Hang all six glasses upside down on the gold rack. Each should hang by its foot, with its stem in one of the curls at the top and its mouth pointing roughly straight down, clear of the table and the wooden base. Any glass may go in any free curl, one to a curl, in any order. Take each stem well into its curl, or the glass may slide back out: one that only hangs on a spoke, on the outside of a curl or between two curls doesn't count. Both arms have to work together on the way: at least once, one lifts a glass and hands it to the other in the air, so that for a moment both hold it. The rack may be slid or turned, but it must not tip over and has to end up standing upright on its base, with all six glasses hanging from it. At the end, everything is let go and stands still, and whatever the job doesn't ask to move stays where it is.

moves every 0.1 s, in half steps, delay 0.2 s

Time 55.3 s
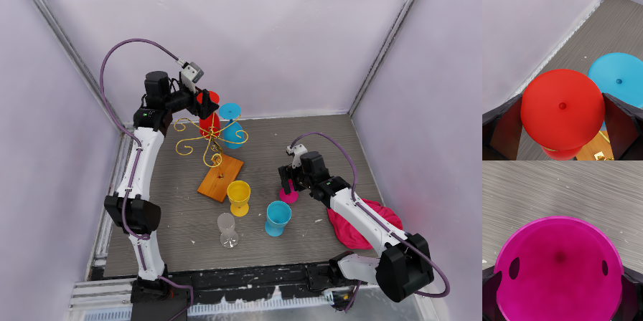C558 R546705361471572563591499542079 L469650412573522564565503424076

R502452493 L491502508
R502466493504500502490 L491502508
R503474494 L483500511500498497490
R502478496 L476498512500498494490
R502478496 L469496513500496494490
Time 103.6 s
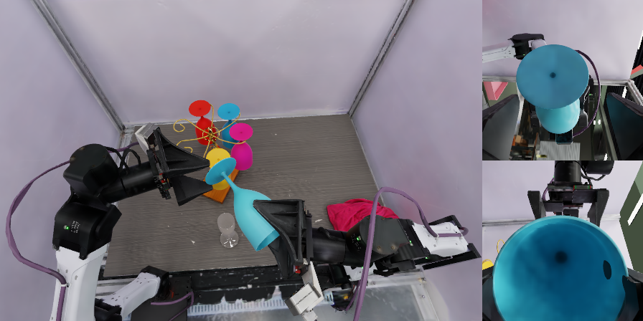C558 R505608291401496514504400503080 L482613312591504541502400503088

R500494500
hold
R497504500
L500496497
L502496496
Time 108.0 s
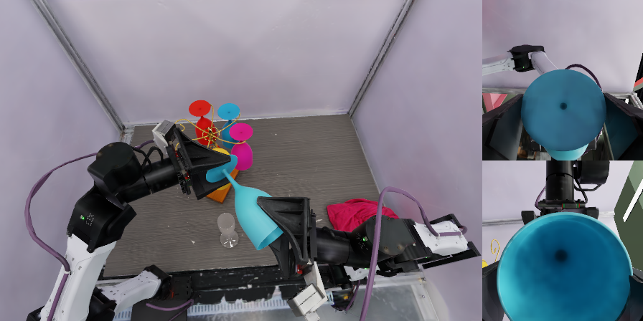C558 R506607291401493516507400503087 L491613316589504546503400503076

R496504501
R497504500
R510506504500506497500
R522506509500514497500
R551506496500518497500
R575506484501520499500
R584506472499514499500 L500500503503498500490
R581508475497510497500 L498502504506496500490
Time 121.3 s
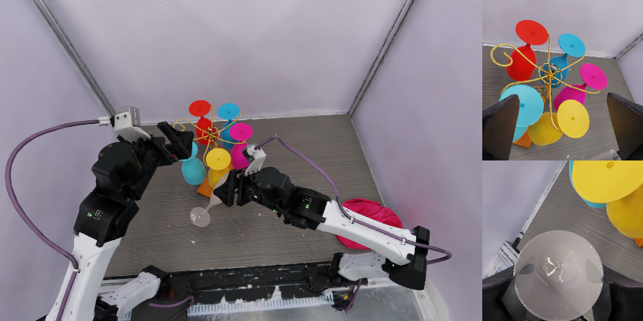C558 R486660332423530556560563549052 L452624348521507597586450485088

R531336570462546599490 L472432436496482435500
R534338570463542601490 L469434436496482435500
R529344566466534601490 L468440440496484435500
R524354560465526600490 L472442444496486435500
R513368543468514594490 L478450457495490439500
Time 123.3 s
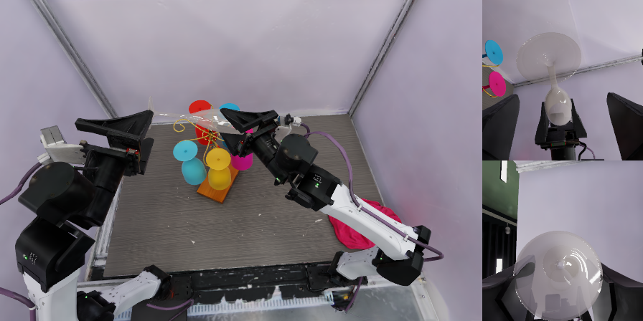C558 R487612348438484577474597499052 L448600334510496599528404494088

hold
hold
hold
hold
L504502507503504497500
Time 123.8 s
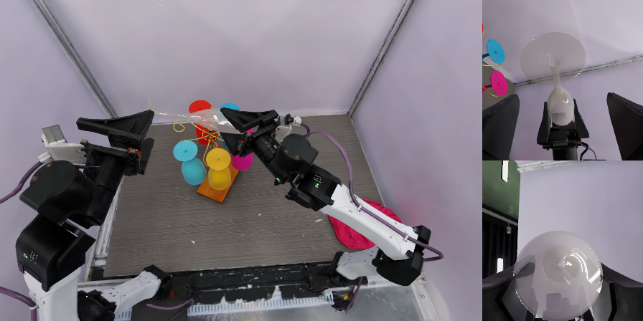C558 R487612348438484577474597499052 L448601334510497600529404495088

L505504514503508494500
L498512527503506494500
L496518537502504493500
L499508528502502496500
L501496516504502496500
L506486506506502497500
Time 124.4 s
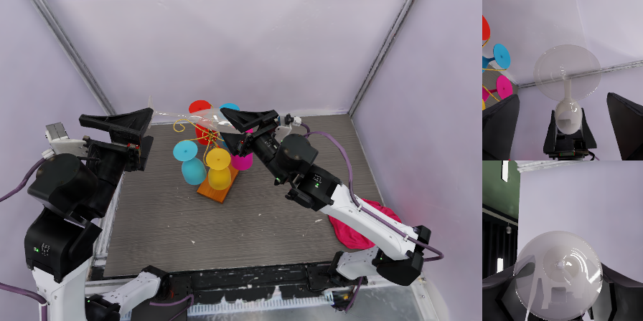C558 R487612348438484577474597499052 L446605339508500600528404498088

L503486503506500497500
L503486503506500497500
L501484499507500496500
L504482510507502496500
L508480523510502496500
L508476537510502496500
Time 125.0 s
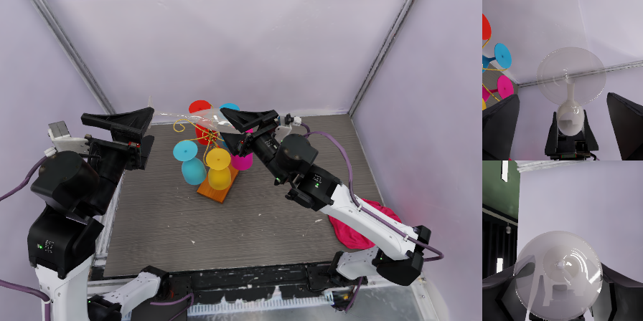C558 R487612348438484577475597499052 L446604339509499600527404497088

L506476547510502496500
L504482545507500496500
L505484537506500497500
L504488518
L499488501504500499500
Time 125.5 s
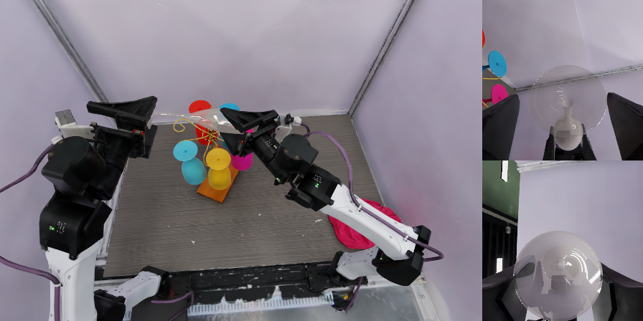C558 R487612348438484577475597499052 L447605348509500600527404497088

L494484494507500499500
L494486494506500497500
L496486493506500497463
L499486493506500497463
L499488493504500499473
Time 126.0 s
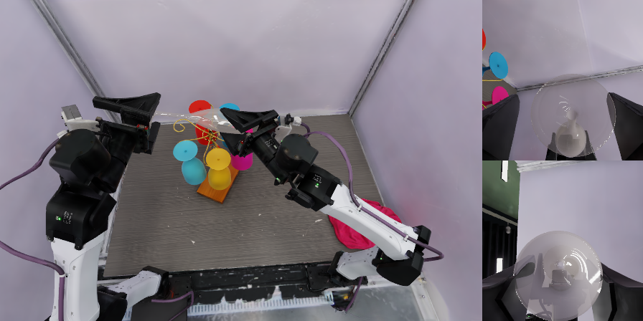C558 R487613348438485577476597500052 L447605349509500600527404497078

R503496500 L496490493504500499481
R503496500 L499490493504500499481
R503496500 L499490493504500499481
R501496499 L497492494
R501496499 L497492494
L497492494
L500494497
L500496500
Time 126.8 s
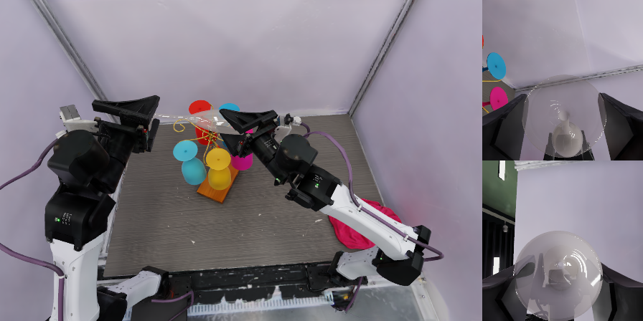C558 R486612347438484577476597500052 L447604349509499600527404496070

R503500503
R503500503
R503500503
R503500503
R503500503 L500496500
R503500503 L500496500
R503500503
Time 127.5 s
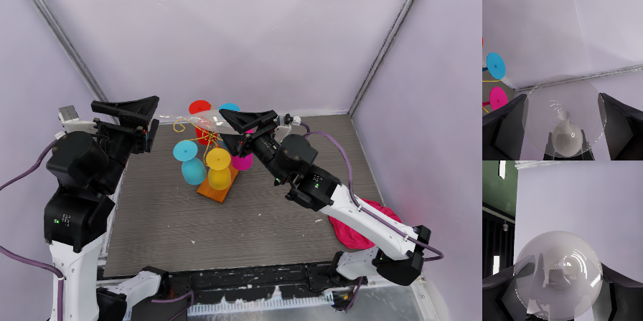C558 R486612347437484576476597500052 L447604349509498600527404496070

L500496500
R503500503
R503500503497500503524
R503500503497500503524
R501502501499500501521
R497506497503500492500 L500512506
R494510497506498489500 L503522511491500503490
R494510497506498486500 L503522511491500503490
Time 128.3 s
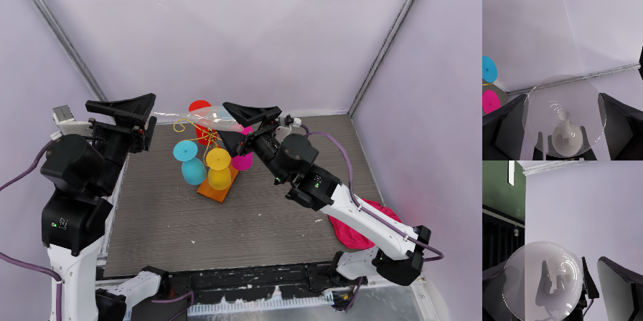C558 R487611348439483578469595497075 L447601347509493599525404491070

R493510496506498489500 L504522513491500503490
R494510497504500490500 L504522510491500503490
R494508497503500492500 L503520509491500503490
R507512490502498493500 L503514503494500503490
R519514485499496496500 L500510500
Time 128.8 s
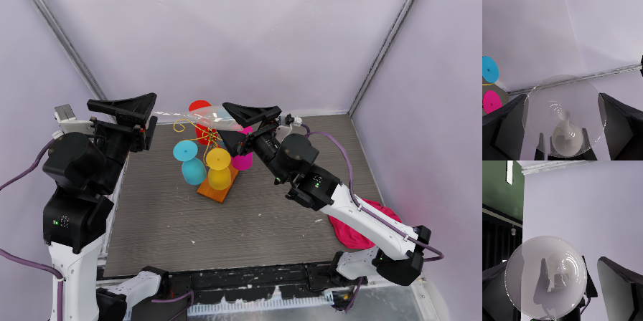C558 R487611348439483578473596499075 L447603349509496600526404494070

R554524473499494499500
R581534467
R586538471497498497500 L496494498503498506490
R573530472 L490488498507496513490
R534524487 L469484505515486533490
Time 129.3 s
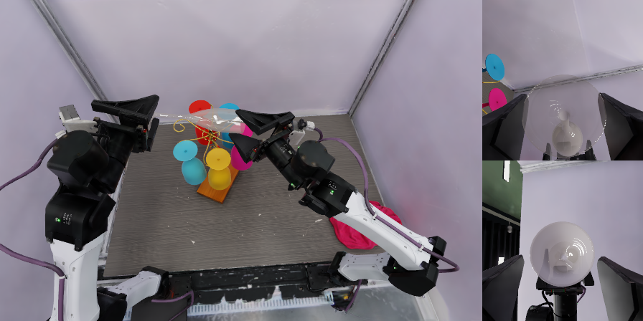C558 R500614344439483578474597501075 L447604349509498600527404495070

R501536501493496496500 L447478511521478551490
R481540512490496496500 L420476521525466573490
R476542515489496494500 L403474523527460587490
R477538514490498496500 L398474523524456595490
R478534512490498496500 L395476520522456598490
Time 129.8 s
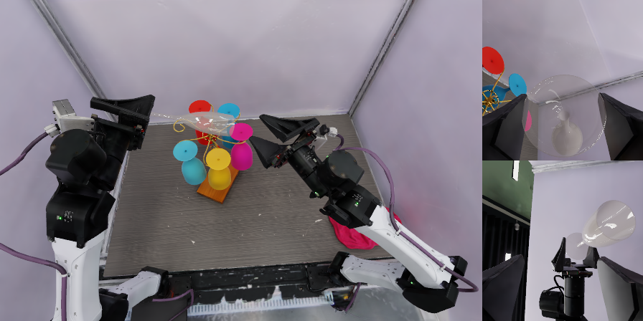C558 R507613340440480577472596503075 L438605353500494600553415495070

R480532514492498497500 L398482520514458599490
R481530512492498497500 L399490521507460598490
R486522508493498498500 L417516535499470592490
R493506501 L434540546491480586490
R500496497 L466578563481498573490
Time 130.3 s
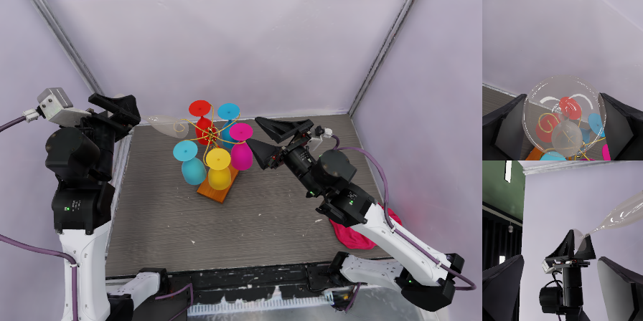C558 R504617342439485578475597500075 L418608359483487598589456510070

R502494496 L490602573476512562490
R502494496 L516618578475524546490
R502494496 L531630579475532538490
R503496497 L536626567477532528490
R503496497 L540618556480532522490
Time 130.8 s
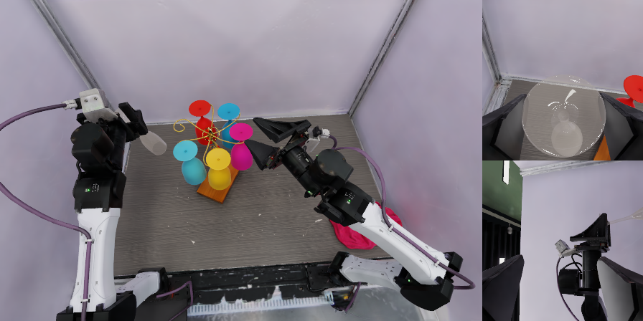C558 R504617343439485578475597498075 L415633371490505599599490510070

R503494497 L540588542488526517490
R503496497 L543564534494520511490
R504496499 L547528524501514507490
R504494499 L550500518506512506490
R501496499 L535484514510506504490
